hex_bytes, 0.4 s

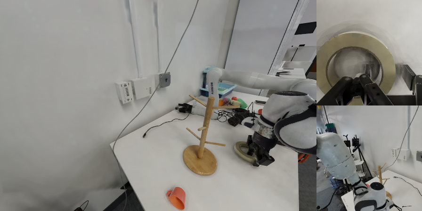R 440 484 321, 0 100 0, -25 0 -97, 52. Camera 499, -2 45 89, 100 5 0

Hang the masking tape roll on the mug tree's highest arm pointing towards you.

80380380780080080066E
